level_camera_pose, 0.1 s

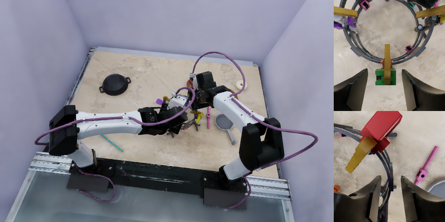R 164 760 442, -14 86 48, 96 0 27, 32. L 42 728 336, 34 71 62, 88 -1 -48, 57. Camera 864, 2 88 47, 100 -2 0
R541690361486586548596500527032 L510682334534571562588499452057

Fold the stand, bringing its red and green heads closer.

R541690361486586548596500527000 L510682334534571562588499452016
